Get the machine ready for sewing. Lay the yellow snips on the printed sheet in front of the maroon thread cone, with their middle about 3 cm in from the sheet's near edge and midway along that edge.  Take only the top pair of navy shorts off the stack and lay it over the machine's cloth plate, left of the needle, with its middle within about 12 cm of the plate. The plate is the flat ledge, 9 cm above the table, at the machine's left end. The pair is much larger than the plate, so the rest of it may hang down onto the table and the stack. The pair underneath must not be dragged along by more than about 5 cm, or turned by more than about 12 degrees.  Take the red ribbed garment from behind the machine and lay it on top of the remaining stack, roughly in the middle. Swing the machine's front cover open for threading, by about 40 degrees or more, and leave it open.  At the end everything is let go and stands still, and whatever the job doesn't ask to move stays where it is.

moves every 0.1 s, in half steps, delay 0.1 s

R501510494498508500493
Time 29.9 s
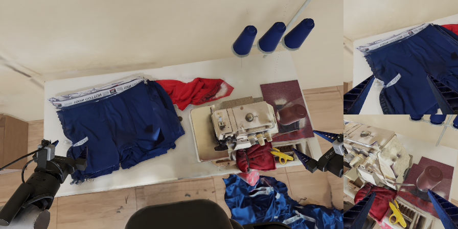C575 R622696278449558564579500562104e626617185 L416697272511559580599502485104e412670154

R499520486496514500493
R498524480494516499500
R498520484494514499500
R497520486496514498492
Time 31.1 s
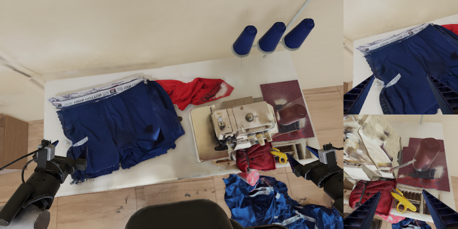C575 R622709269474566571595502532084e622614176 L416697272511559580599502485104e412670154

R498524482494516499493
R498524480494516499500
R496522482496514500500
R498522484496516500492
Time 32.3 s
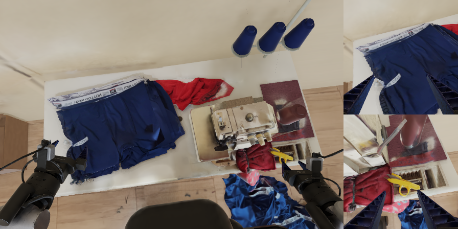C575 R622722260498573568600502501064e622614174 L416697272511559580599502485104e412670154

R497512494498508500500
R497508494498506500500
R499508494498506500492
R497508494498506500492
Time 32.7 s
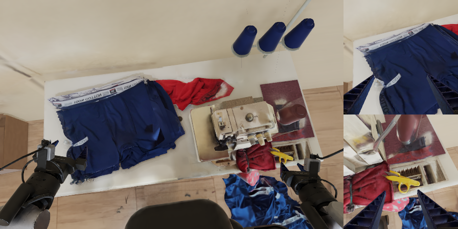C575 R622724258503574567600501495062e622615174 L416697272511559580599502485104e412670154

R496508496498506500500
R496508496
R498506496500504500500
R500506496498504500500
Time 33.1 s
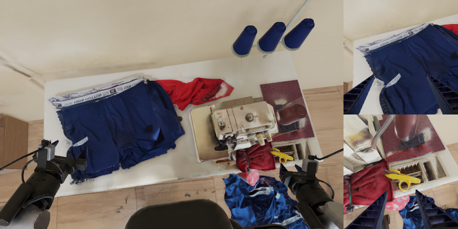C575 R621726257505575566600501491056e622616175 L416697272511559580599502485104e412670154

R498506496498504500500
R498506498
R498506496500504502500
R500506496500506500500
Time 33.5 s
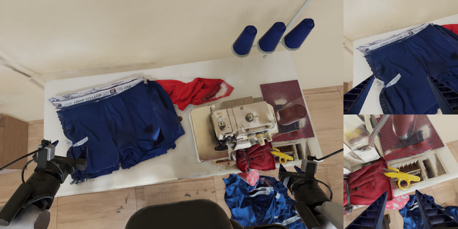C575 R621727257507576565599500489056e622617175 L416697272511559580599502485104e412670154

R500506496
R496506496498504500500
R498506496
R498506498498504502500
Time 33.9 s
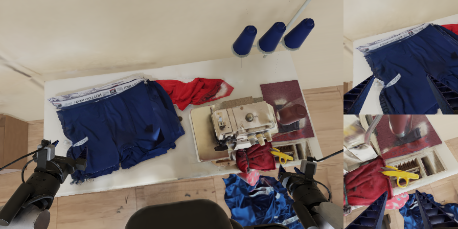C575 R622729256510576564599500485056e622618175 L416697272511559580599502485104e412670154

R500504498
hold
hold
hold
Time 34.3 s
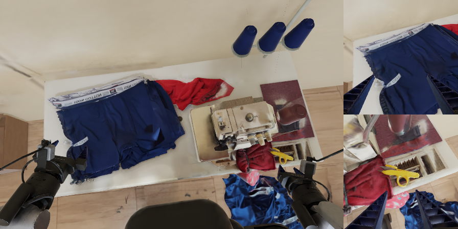C575 R621729255510577563599500484056e623618175 L416697272511559580599502485104e412670154

hold
R501510506500502500500
R503518512
R505518513500504500500
R505518513
R503516512
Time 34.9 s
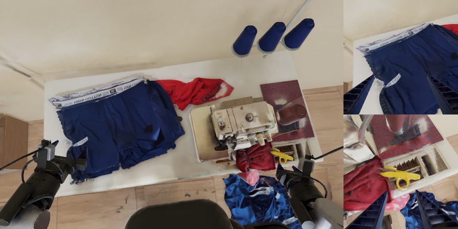C575 R622732257511577563598500482056e623621177 L416697272511559580599502485104e412670154

R503512508
R503512506500502498500
R503512506
R501512508
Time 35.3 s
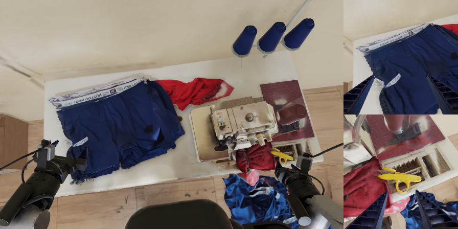C575 R622735259512577563598500481056e624625179 L416697272511559580599502485104e412670154

R503510506
R504508504500502500500
R504508504
R504508504
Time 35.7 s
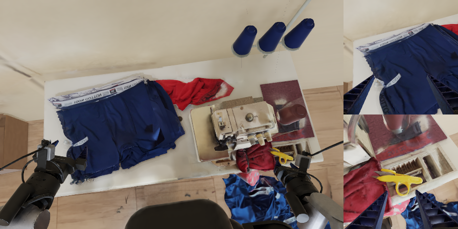C575 R623737261513577563598500480056e625627180 L416697272511559580599502485104e412670154

R504508504
R502504502
R500504502
R502506502
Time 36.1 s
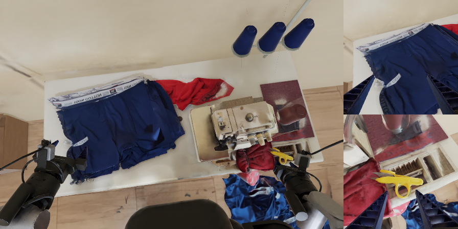C575 R623738262513577563598500480056e625628181 L416697272511559580599502485104e412670154

R502506502
R502506502
R502506502
R502508502
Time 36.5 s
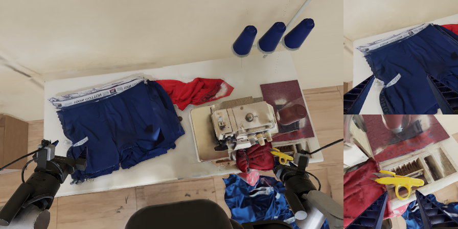C575 R623739262513577563598500480056e625629181 L416697272511559580599502485104e412670154

R502508502
R502506502
R502506502
R502504502
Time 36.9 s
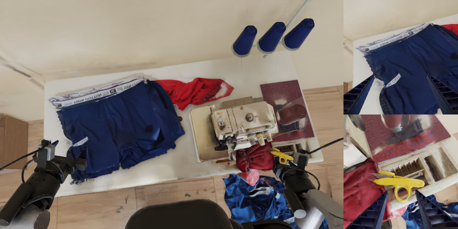C575 R623740263513577563598500480056e625630182 L416697272511559580599502485104e412670154

R502502500500500500460
R500502500500500500460
R500502500500500500473
R500500500500500500482
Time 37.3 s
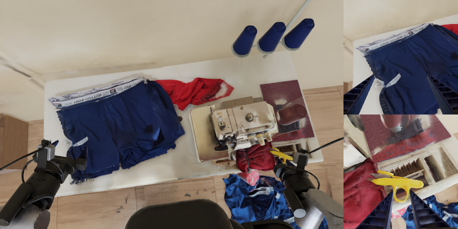C575 R623741263513577563598500479034e625631182 L416697272511559580599502485104e412670154

R500500498500500500482
R500500498500500500482
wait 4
R502474500
R504446502
R507456515502494500490
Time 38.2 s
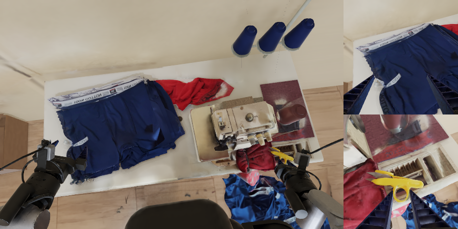C575 R624737263513577563598500479034e625628182 L416697272511559580599502485104e412670154

R512478521504490498490
R518484522506490499490
R518484522506488499490
R518486522504490498490
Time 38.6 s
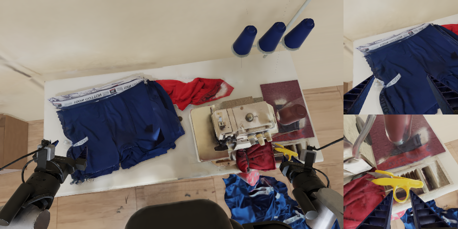C575 R626732266509575566599501486034e626623183 L416697272511559580599502485104e412670154

R515490515502494498490
R512494519504492498490
R516498524506488499490
R520500526506488499490
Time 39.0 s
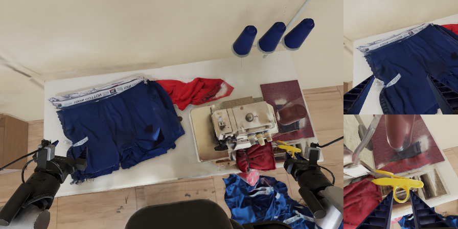C575 R628731270505573568600500493034e626623183 L416697272511559580599502485104e412670154

R520500524506488499490
R518500526506488499490
R512500517504492500490
R512500519504492500490
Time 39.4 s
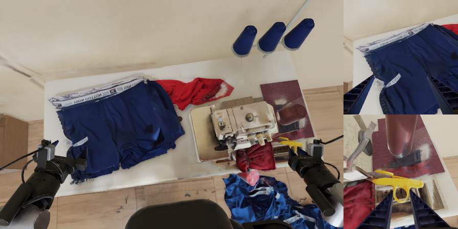C575 R631731275499570571600500502034e626627184 L416697272511559580599502485104e412670154

R514500523506490499490
R518498526506488499490
R518500524506488499500
R520500526506488499500
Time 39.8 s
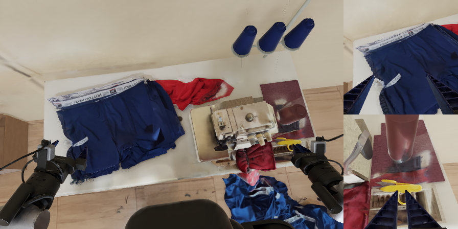C575 R634731279493567574600500510016e626630185 L416697272511559580599502485104e412670154

R512500517504492500500
R500500500500500500500
R500500500500500500500
R502498504
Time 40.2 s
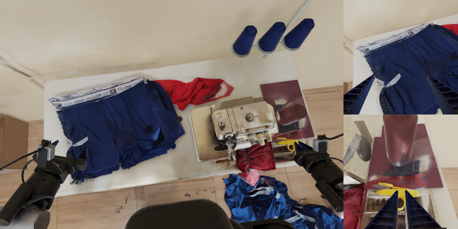C575 R636731281490566574599499514016e626633187 L416697272511559580599502485104e412670154

R503498506
hold
hold
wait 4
R499506490494498499514
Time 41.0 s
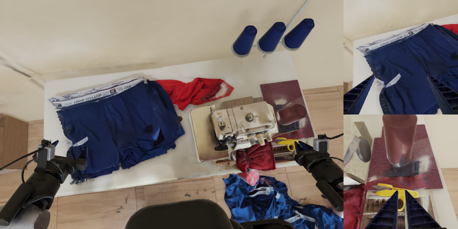C575 R636731282490566575599499514016e626633187 L416697272511559580599502485104e412670154

R498510482488496499514
R497508486490498499508
R497508488492498499516
R496510483490496499515
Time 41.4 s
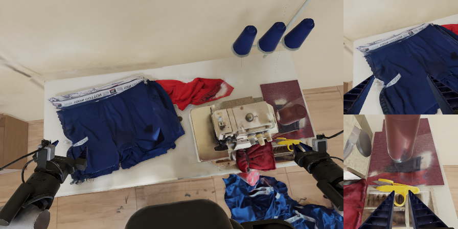C575 R636732279489570570599499517032e627630190 L416697272511559580599502485104e412670154

R498510484490496499508
R497512488492498499513
R497512490494498499512
R497512494494498499507
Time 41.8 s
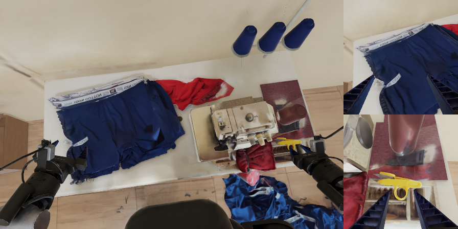C575 R635734276488574566598499519051e628627193 L416697272511559580599502485104e412670154

R498510496
R500508500
R500508502
R500508504
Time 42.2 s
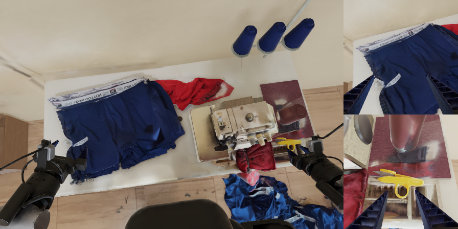C575 R634736276487576564598500520055e628627194 L416697272511559580599502485104e412670154

R500508504498500500500
R500508502
R500506502
R500504502
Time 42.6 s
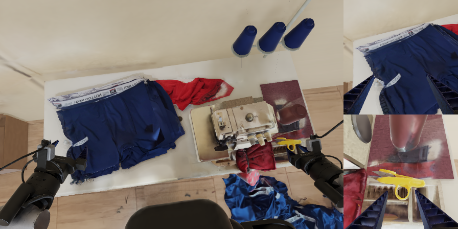C575 R634738276487576563598500521055e628628196 L416697272511559580599502485104e412670154

R500504502
R502506502
R502506502
R500506504
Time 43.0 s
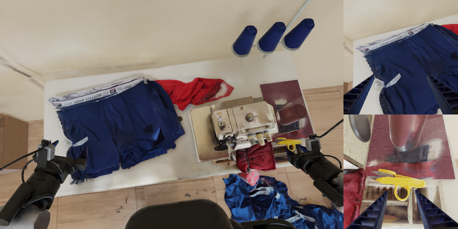C575 R634739277487577563598499520055e628629196 L416697272511559580599502485104e412670154

R500506504
R500506502
R500508502
R498506502
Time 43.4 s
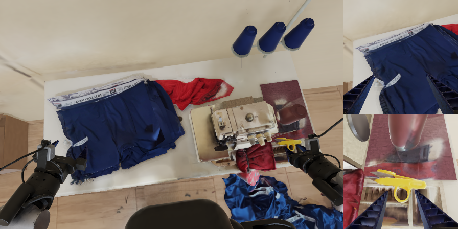C575 R634740277487577563598499521055e628630197 L416697272511559580599502485104e412670154

R500502502500502502460
R500500500500502500460
R500500500500500500473
R498500500500500500481
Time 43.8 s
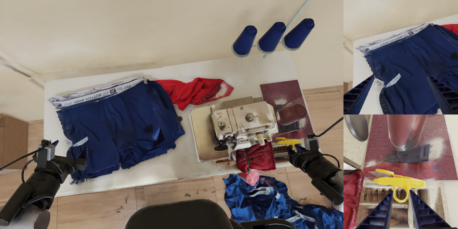C575 R634741278487576563598500520035e628631197 L416697272511559580599502485104e412670154

R500500500500500500481
R500500500500500500481
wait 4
R501476506
R505452511502500500490
R508464523510498497490
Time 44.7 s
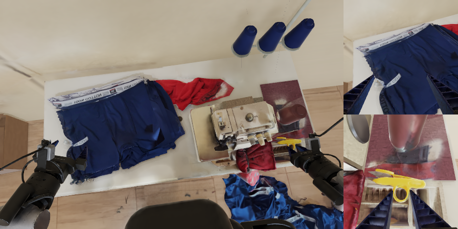C575 R635738278487576563598500520035e628629197 L416697272511559580599502485104e412670154

R510488523512496497490
R510496525512496497490
R511492527512496497490
R508494523512498497490
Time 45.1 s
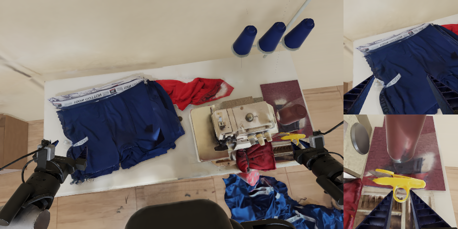C575 R636734283487571569597496523035e628631194 L416697272511559580599502485104e412670154

R508494521510498497490
R504500518506498499490
R506504517506498499490
R503508512
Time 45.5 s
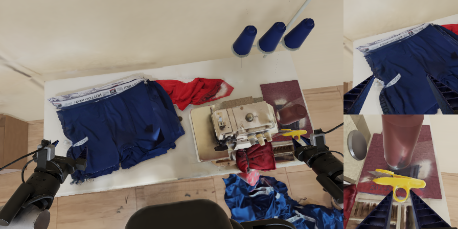C575 R638734287487567573597492524035e627636193 L416697272511559580599502485104e412670154

R503508510504500500490
R503504510
R503506508502500498490
R501504508
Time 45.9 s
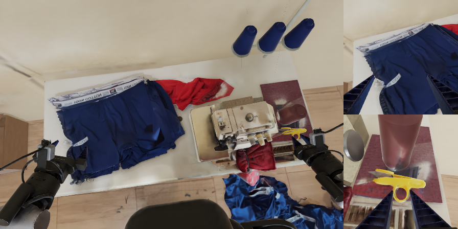C575 R639735289487565575597492524035e626640194 L416697272511559580599502485104e412670154

R501506506502500500490
R503504506504500500490
R500506504
R500506504
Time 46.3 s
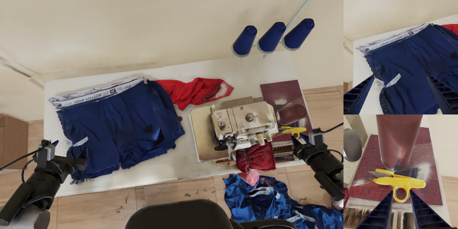C575 R639737290487564576597491524035e626642194 L416697272511559580599502485104e412670154

R500506504
R500506502
R500506502
R500508502
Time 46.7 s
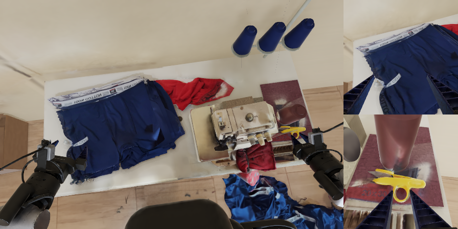C575 R639738290487564576597491524035e625644194 L416697272511559580599502485104e412670154

R498508502
R498506502
R500506502
R500506502
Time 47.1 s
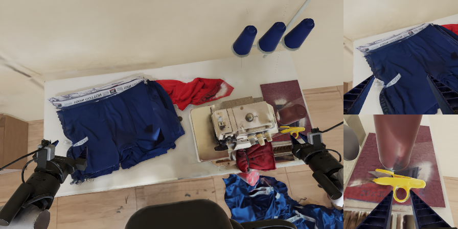C575 R639739291487564576597491524035e625645195 L416697272511559580599502485104e412670154

R498504500
R498504496
R498504496
R498504496
R498504496
R498504496
R498504496
R498504496
R498504496498498500521
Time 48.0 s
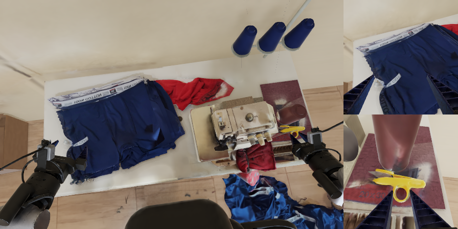C575 R639739291487564576597491524035e625646195 L416697272511559580599502485104e412670154

R498504496498498500521
R500502500500500500515
R500498504
hold
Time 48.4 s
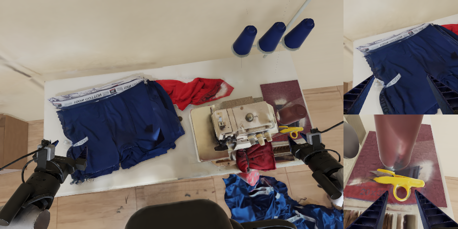C575 R639740290487564576597491524054e625645195 L416697272511559580599502485104e412670154

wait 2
R504480480
R506464460
R508450435
R506440422
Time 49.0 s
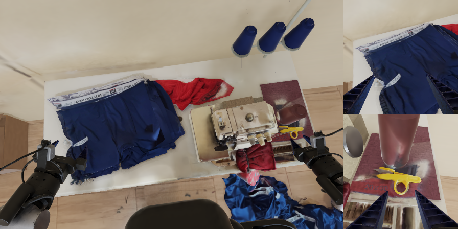C575 R640735285487564576597491524054e625641190 L416697272511559580599502485104e412670154

R497458443500500500506
R487478469502500502506
R482486480504500502500
R484488478
